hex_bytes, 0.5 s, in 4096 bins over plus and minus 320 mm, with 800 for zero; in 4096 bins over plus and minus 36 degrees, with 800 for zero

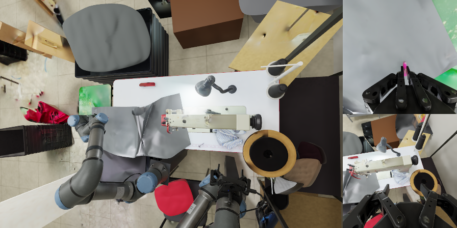R 25 761 -223, 7 88 47, 99 0 -16, 87. L -907 1149 -35, 1 100 -1, -81 1 59, 10. Camera 1175, -29 96 1, 96 29 0

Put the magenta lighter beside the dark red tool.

8008008008008008000037AE8167D98047F2970FF7
